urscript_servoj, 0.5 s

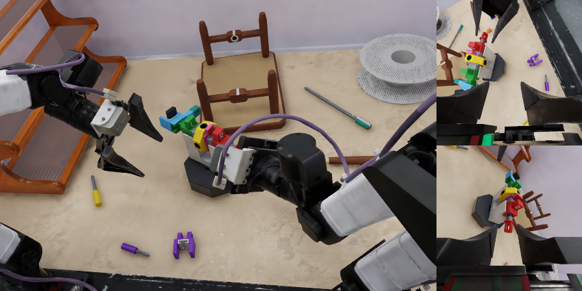R joints 40 72 8 54 -15 -49, 249 -75 120, 57 80 -17, 63 -30 71, 47. L joints -20 79 57 -48 55 84, 224 97 152, -12 -83 -55, -93 29 -23, 77. Camera -250 -196 701, 65 21 -73, 14 -98 -16
servoj([0.6960, 1.2510, 0.1428, 0.9470, -0.2569, -0.8492]) # right
rq_move(119) # right
servoj([-0.3492, 1.3788, 0.9865, -0.8455, 0.9533, 1.4692]) # left
rq_move(34) # left

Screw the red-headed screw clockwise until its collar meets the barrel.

servoj([0.6947, 1.2530, 0.1364, 0.9789, -0.2419, -0.8460]) # right
rq_move(122) # right
rq_move(33) # left
